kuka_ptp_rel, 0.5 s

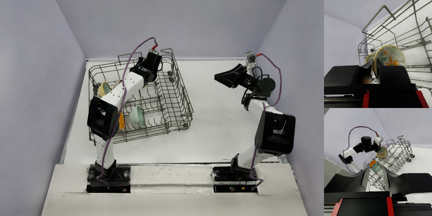R joints -13 91 50 76 -72 72, 361 -204 317, 44 88 19, 74 -24 -63, 42. L joints -29 111 99 -34 -48 13, 476 193 224, 77 42 -48, -3 -73 -68, 8. Camera -172 46 966, 50 0 -87, -1 -100 0

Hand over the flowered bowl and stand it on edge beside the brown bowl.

R: GRIP(43.1)
L: PTP_REL {A1 -3.43, A2 3.65, A3 -5.05, A4 18.15, A5 -13.70, A6 21.45}
L: GRIP(0.0)
